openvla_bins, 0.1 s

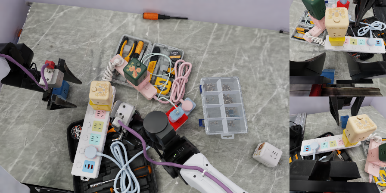R -91 86 674, -87 -22 43, 37 -88 31, 0. L -217 -9 707, 89 22 39, -9 94 -33, 75. Camera 787, 0 -30 -95

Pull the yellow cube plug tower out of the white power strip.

128 128 128 128 128 128 0 128 128 128 129 129 128 220
